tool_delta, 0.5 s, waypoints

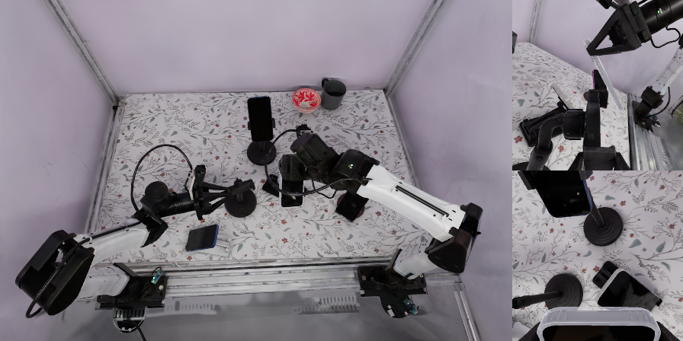R 111 737 402, -31 78 54, 95 26 18, 76. L -81 770 325, 97 3 24, 23 -41 -88, 24. Camera 971, 0 89 46, 100 -1 0

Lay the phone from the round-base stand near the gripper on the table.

R505580539481479524459 L500500500499500499476
